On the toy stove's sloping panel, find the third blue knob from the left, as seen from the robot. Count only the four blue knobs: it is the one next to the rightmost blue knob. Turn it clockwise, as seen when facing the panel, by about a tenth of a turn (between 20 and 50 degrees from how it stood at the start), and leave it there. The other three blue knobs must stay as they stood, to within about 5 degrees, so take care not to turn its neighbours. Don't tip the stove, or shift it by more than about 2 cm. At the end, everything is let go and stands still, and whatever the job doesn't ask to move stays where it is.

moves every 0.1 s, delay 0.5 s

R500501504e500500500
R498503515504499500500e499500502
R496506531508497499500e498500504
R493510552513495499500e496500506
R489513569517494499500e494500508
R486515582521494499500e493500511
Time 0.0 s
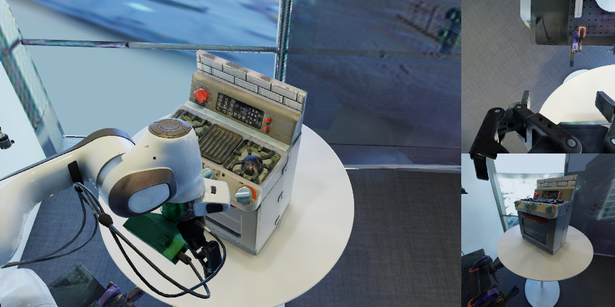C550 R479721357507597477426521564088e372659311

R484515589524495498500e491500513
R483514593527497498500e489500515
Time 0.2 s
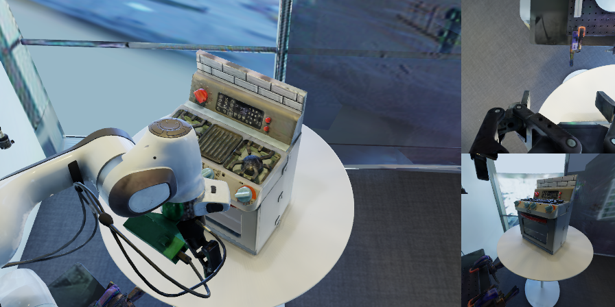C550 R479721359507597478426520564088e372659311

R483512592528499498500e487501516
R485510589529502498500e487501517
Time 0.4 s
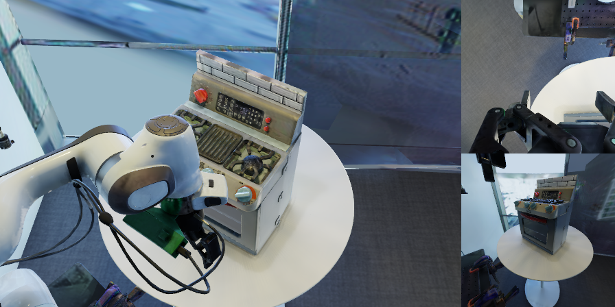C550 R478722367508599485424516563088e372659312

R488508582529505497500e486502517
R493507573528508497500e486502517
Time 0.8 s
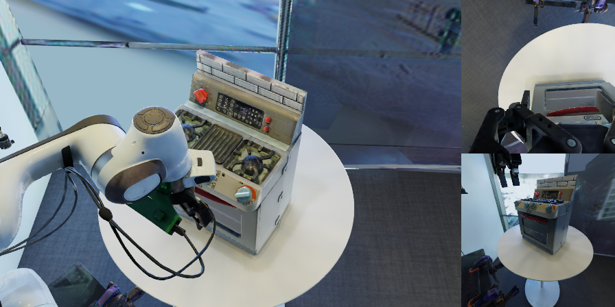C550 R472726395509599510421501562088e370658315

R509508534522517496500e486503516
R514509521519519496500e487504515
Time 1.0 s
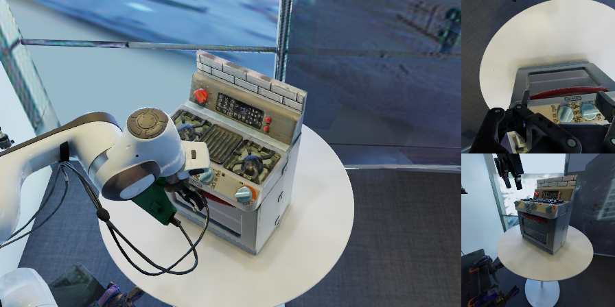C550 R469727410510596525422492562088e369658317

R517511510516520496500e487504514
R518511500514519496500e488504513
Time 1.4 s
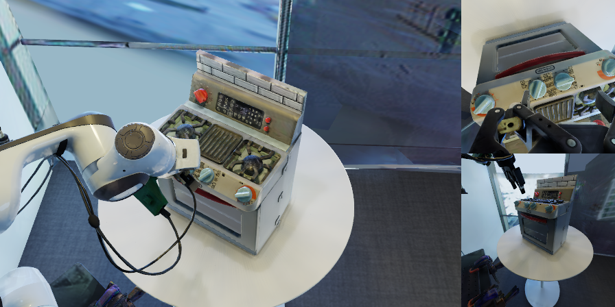C550 R467729431515585550429474566088e366658322

R515509488506513496500e492503508
R511506490503509496500e494502506
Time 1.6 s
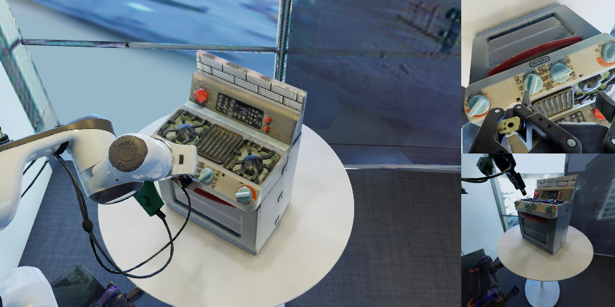C550 R468730435521580557435468569088e365659324

R508503492502506497500e495502504
R506500495501503498500
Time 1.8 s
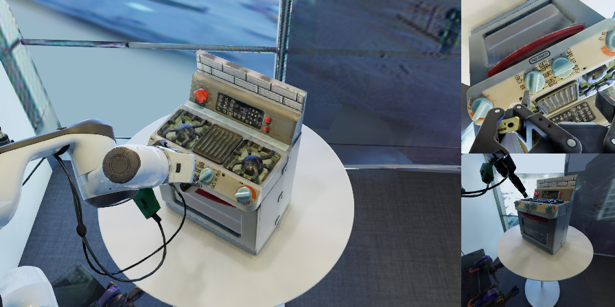C550 R471732436528575560442463573088e364659326

R504499496
R504499497
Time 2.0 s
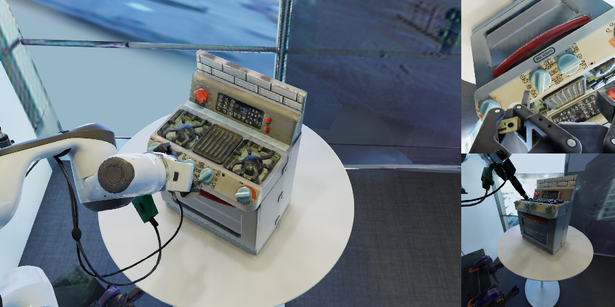C550 R472733435532573561446461575088e363659326

R503499497
R503499498
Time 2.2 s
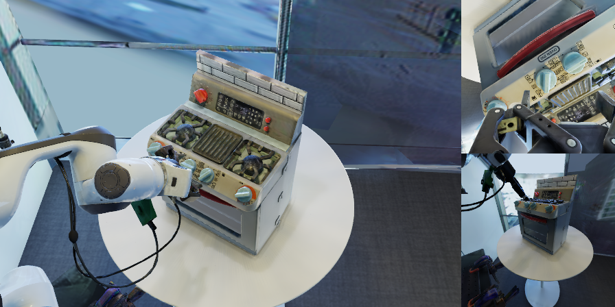C550 R474735433537571560450460577088e362660327

R501500498
R500500499
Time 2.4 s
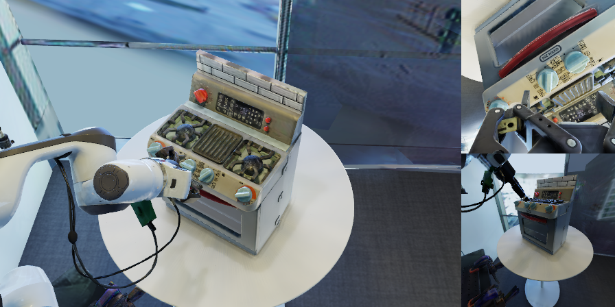C550 R474735433537570560451460577088e362660327

hold
hold
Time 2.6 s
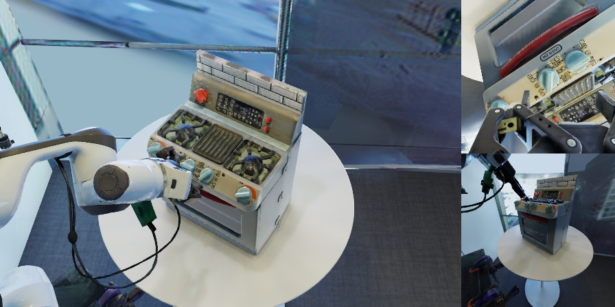C550 R474735433538570560451460578088e362660328

hold
hold
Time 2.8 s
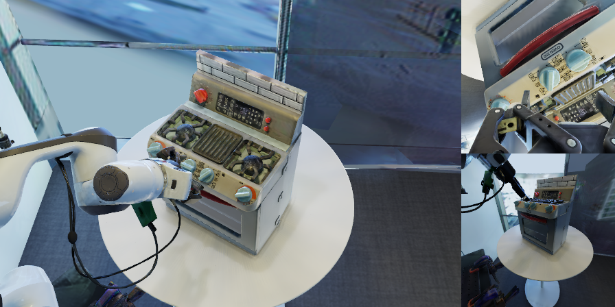C550 R475735433539570560451460578088e362660328

R504508502500500500460
R508515505500501500460
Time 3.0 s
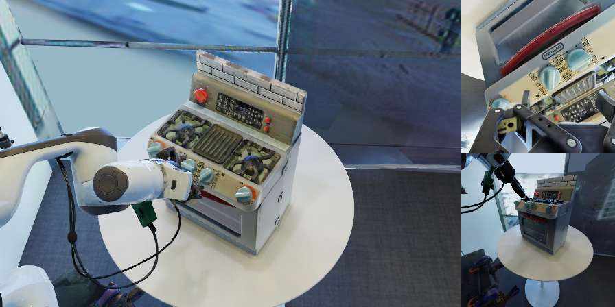C550 R475735432539570560451460578088e362660328

R508516506500500500460
R509520511499500501460
R508519515499499501467
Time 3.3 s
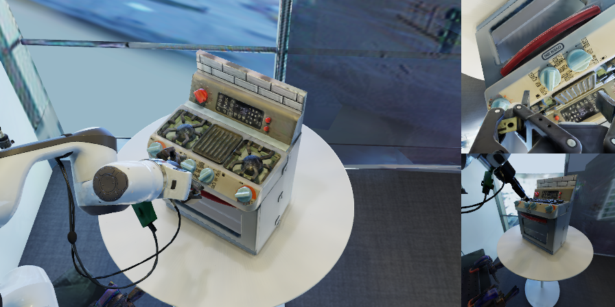C550 R475735432539570560451460578088e362660328

R508516518500499501477
R508514519501499501487
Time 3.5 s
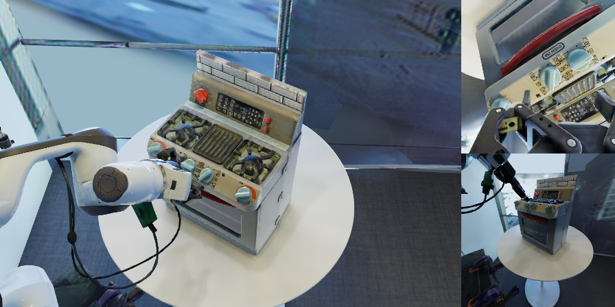C550 R475735432540569560451460578082e362659328

R507510517
R507509516
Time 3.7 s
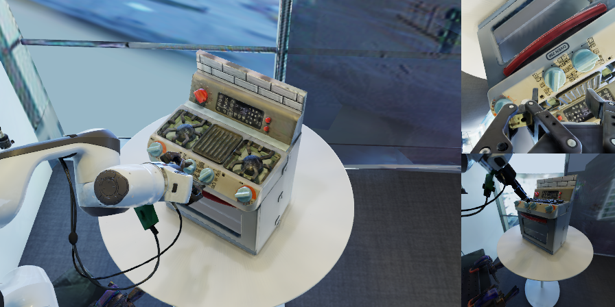C550 R477737432541569560452461578062e364659329

R507507516
R507507516
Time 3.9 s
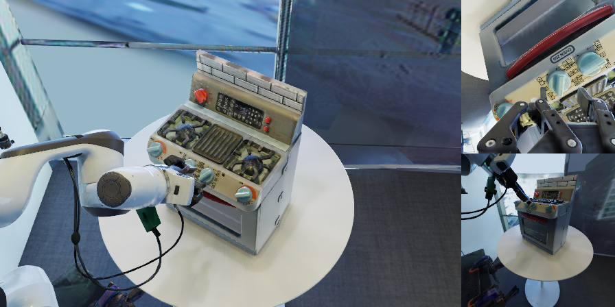C550 R478740432541570559452462579042e367657331

R507507516
R506507515
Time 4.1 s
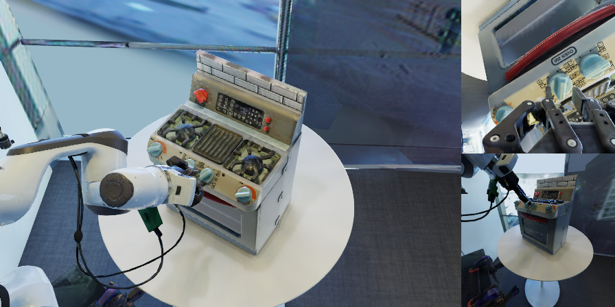C550 R478742433541569559452462579033e370656332

R506505513
R505503511
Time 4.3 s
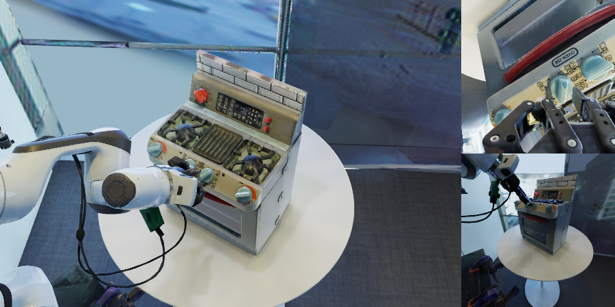C550 R479743434541569559452462579033e373655333

R504501509
R503500508
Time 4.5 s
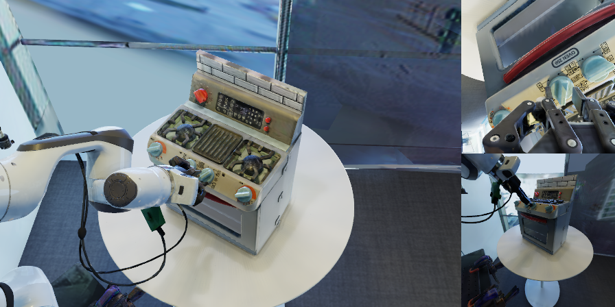C550 R479744435541569559452462579033e374655334

R503500508
R503500507
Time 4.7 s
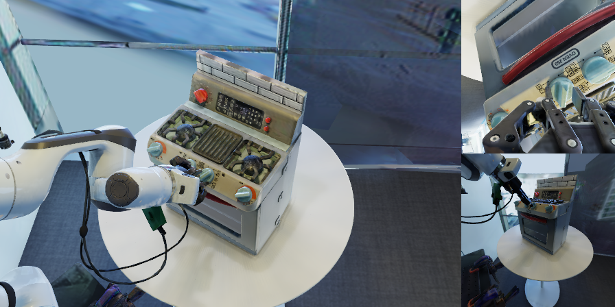C550 R480745436541569559451462579033e377654335

R503501505
R502501503
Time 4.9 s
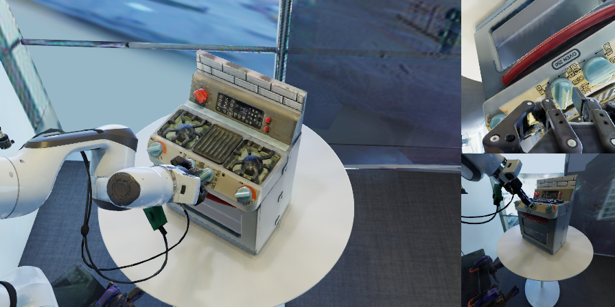C550 R480746437541570559451462579033e378654335

hold
hold
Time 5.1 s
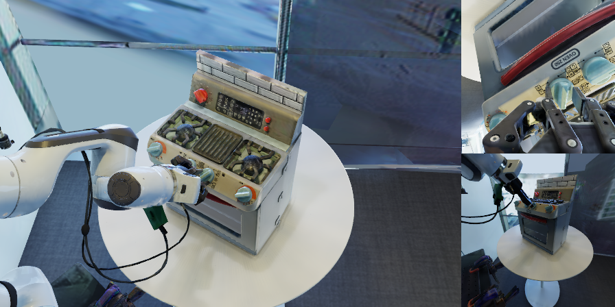C550 R480746437541569559451461578033e378654336

hold
R499499499
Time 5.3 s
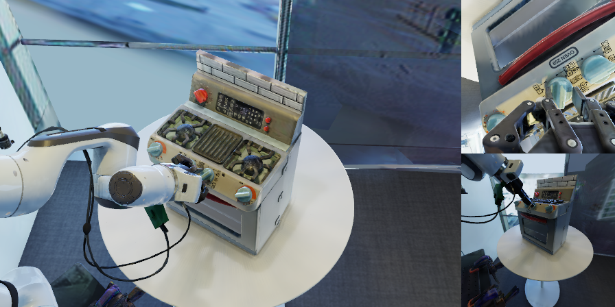C550 R481745438540569560451461578033e380653336

R499499498
R499499498
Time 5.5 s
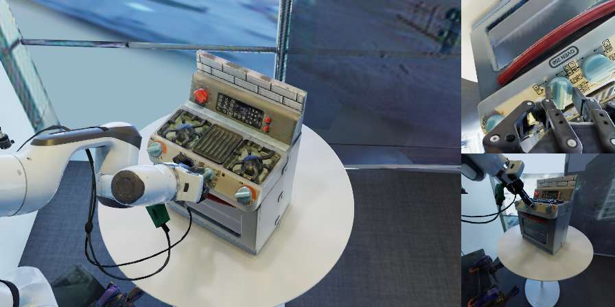C550 R481746439540569560452460578033e381653336

R499499498
R499499498
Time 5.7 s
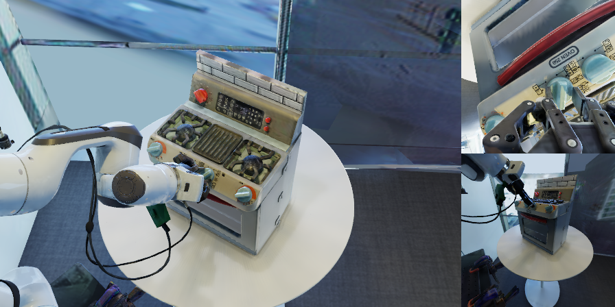C550 R481746439540569560452460578033e381653336

R499499498
R499499498
R499499499500500500467
R499500499500500500467
R499501499500500500470
R499502500499500500479
R499502500501503503489
R499502500503507506491
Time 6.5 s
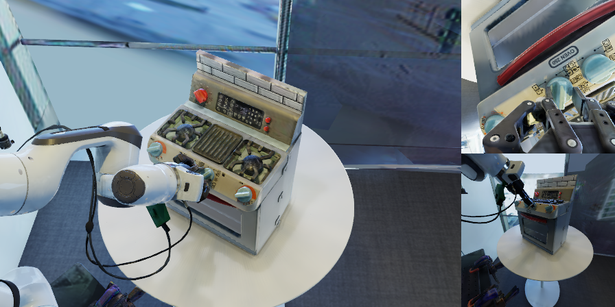C550 R481746439540569560451460578032e381653336

R499502500506512511491
R499502500508516514491
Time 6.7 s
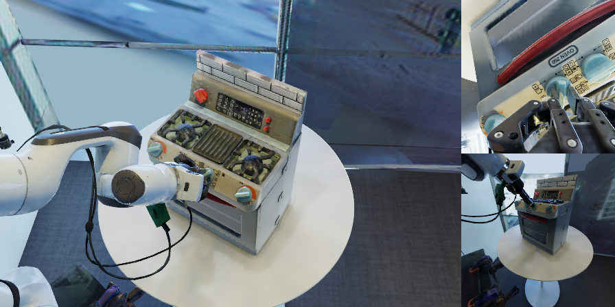C550 R481745439540569560451460578016e381653336

R499502500510519517491
R499502500511521518491
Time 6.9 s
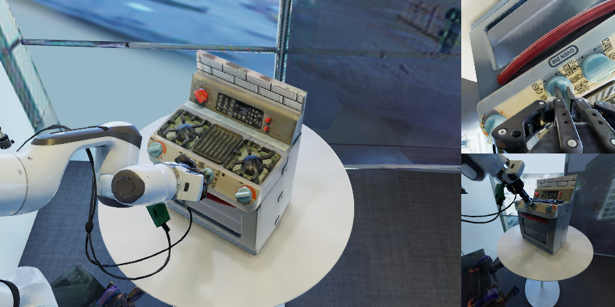C550 R481745439540569560452460578010e381653336

R499502500512522519491
R499502500512522519491
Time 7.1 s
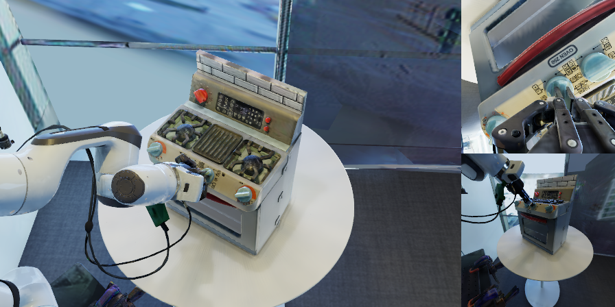C550 R481745439540569560455458579010e381653336

R499502500510519518491
R499502500509517516491
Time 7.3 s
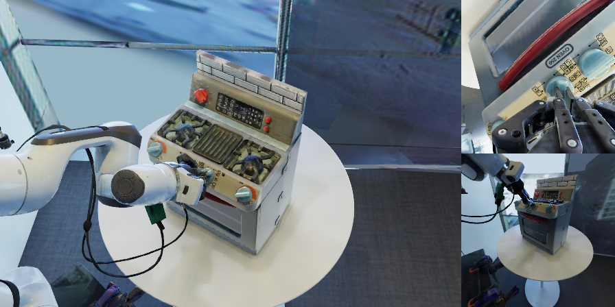C550 R481745439540569560464452580010e381653336

R499502500506511511491
R499502500504507507491
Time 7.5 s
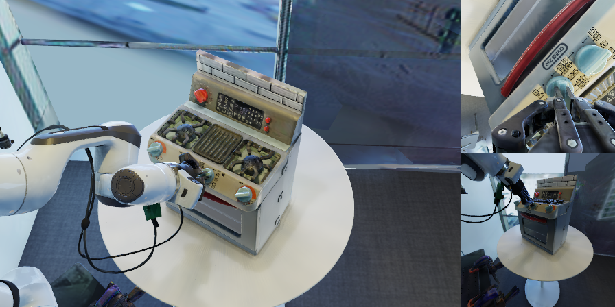C550 R481745439540569560477445580010e381653337

R499502500502504504491
R499502500501502503491
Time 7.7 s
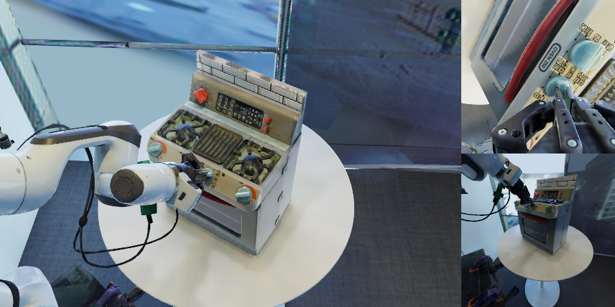C550 R481745439540569560490438578010e380653337

R499502500501502503491
R499502500501502503491
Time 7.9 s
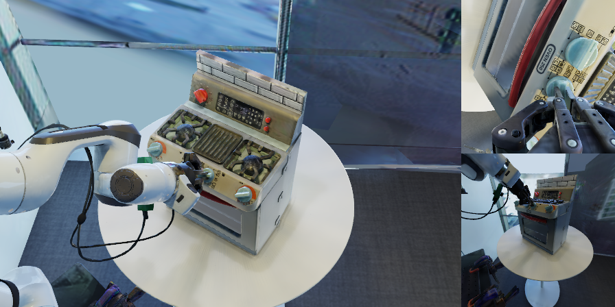C550 R481745439540569560498435576010e380653337

hold
hold
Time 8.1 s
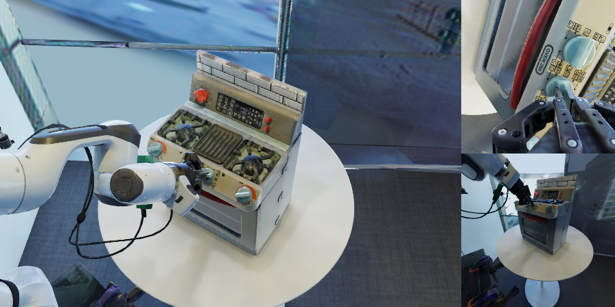C550 R481745439540569560504434575010e380653337

hold
hold
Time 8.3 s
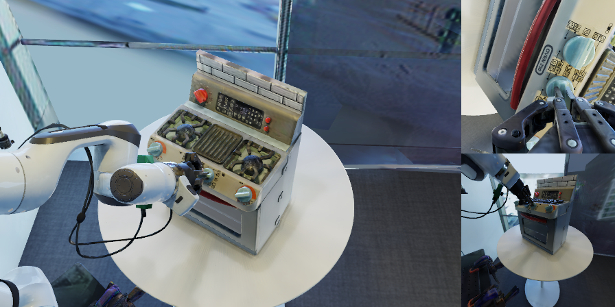C550 R481745439540569560504433575010e380653337

hold
hold
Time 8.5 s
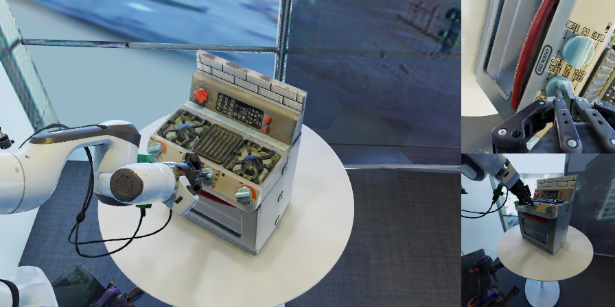C550 R481745439540570560506433574010e380653337

hold
R499502500499499500540
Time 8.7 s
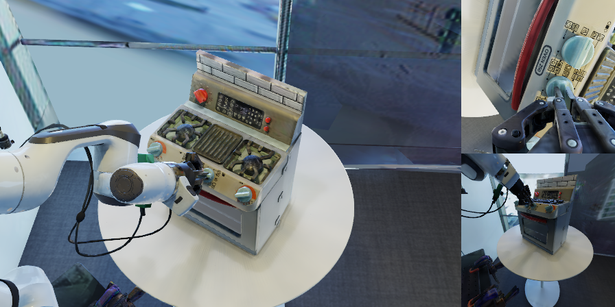C550 R481745439540570560507433574010e379653337

R499501500499499500540
R497497496499499500540
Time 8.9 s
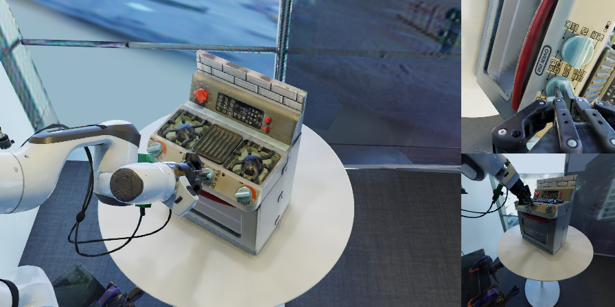C550 R481745439540570560507433574010e379653338

R497490493500500499540
R491477483500500499540
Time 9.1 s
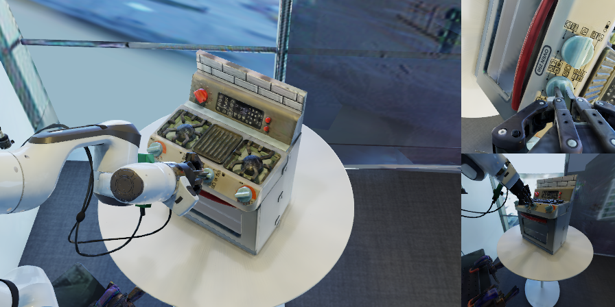C550 R481745439540570560507433574010e379653338

R485465475500500498540
R480458468500500498540
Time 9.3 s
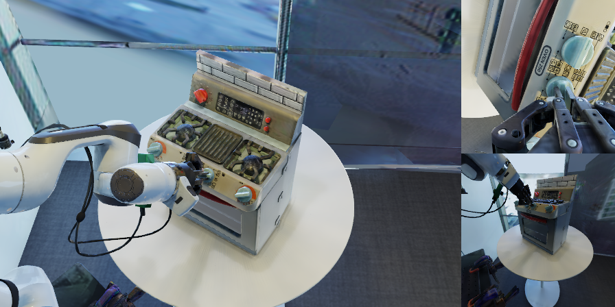C550 R481746439539570560507433574015e379653338

R478454463500501497532
R483464470501501497523
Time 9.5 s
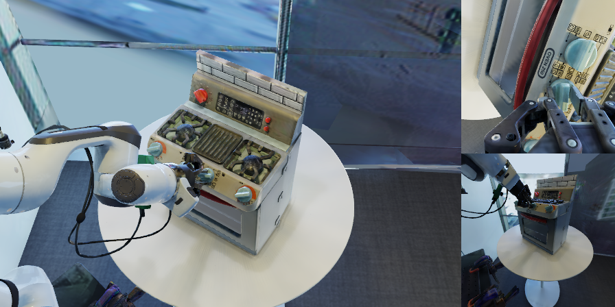C550 R480746439538571560508433574034e379654337

R489476479501501497513
R495486488
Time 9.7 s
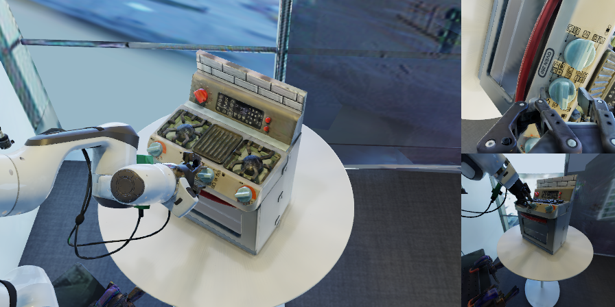C550 R480745438538571560508434574052e375655336

R499492495
R502494499
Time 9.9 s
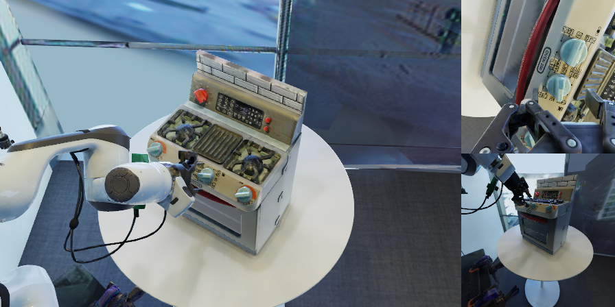C550 R477740434537571559508434575071e367657332

R502494501
R501495502
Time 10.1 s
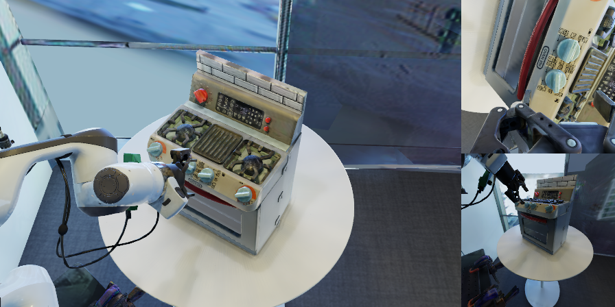C550 R474735430538571560508433574087e358662329

R500496503
R499496504
